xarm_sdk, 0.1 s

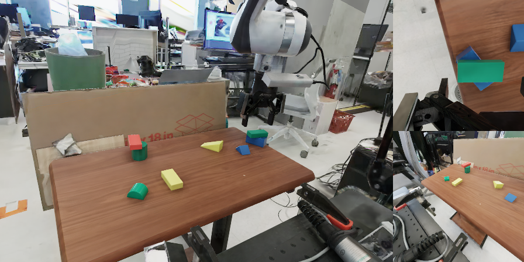R 640 -231 62, 0 1 -100, 18 98 1, 84. Camera 121 301 339, 78 -47 -40, -49 -87 8
arm.set_servo_cartesian([639.7, -230.9, 61.9, 179.3, 0.0, 169.8])
arm.set_gripper_position(850)

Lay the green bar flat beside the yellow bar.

arm.set_servo_cartesian([639.3, -230.9, 61.9, 179.2, -0.2, 169.9])
